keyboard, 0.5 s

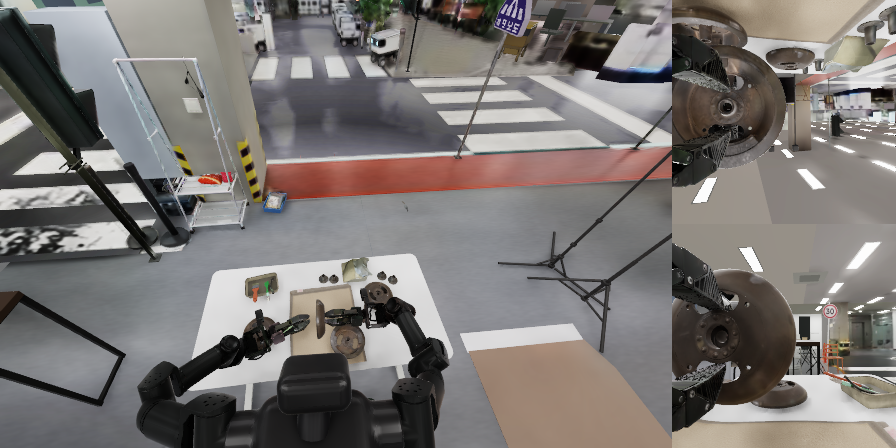R -46 1101 478, -100 1 -6, 1 100 0, 57. L -113 1095 473, 91 0 42, 0 -100 0, 43. Camera 1278, 0 73 69, 100 0 0

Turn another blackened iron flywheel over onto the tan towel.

R> x42 L> d31 f4 l1
